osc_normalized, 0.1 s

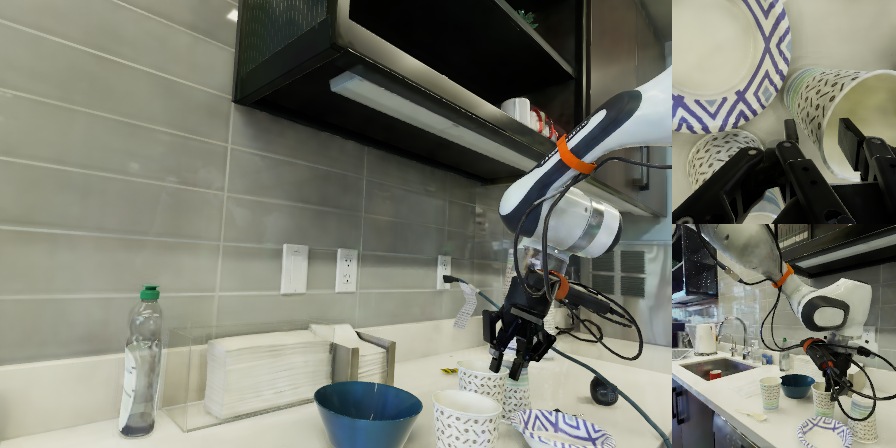R 564 -178 111, 17 25 -95, 53 79 30, 31. Camera 228 533 294, 76 -65 8, -65 -75 6

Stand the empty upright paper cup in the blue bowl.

[0.000, 0.000, 0.000, 0.000, 0.000, 0.000, 0.26]
